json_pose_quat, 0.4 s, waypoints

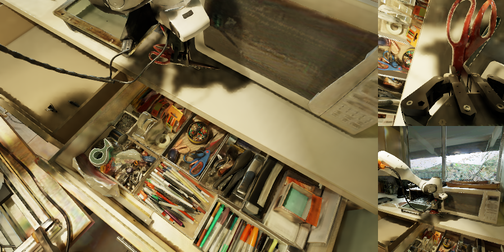R 634 -257 323, 19 2 -98, 87 45 17, 17. Camera 312 -543 757, 34 29 -89, 64 -77 0
{"arm": {"position": [0.634, -0.257, 0.323], "rotation": [0.075, 0.520, 0.849, 0.057], "gripper": 0.017}}

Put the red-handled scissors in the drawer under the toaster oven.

{"arm": {"position": [0.510, -0.177, 0.343], "rotation": [0.036, 0.550, 0.834, 0.020], "gripper": 0.000}}
